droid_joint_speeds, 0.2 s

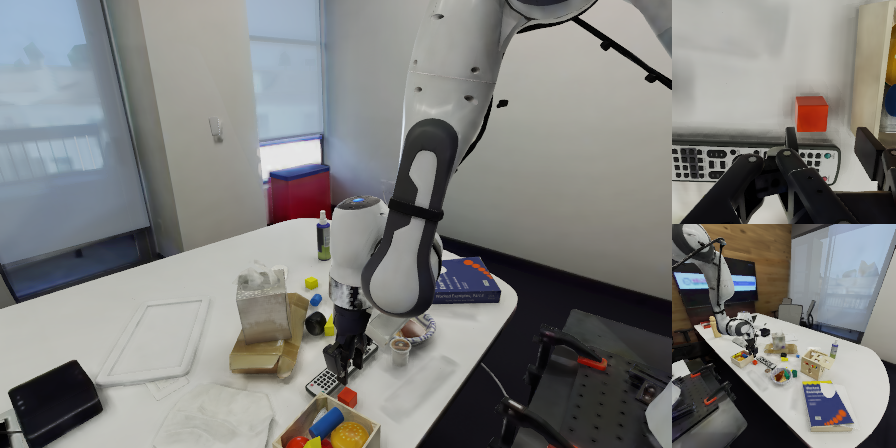R joints 8 38 2 -133 -11 174 16, 489 98 95, 4 1 -100, -4 100 1, 47. Camera 150 529 609, 61 -71 -36, -77 -64 -2

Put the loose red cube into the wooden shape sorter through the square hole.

[0.02, 0.08, -0.01, 0.04, 0.00, 0.04, 0.01, 0.46]
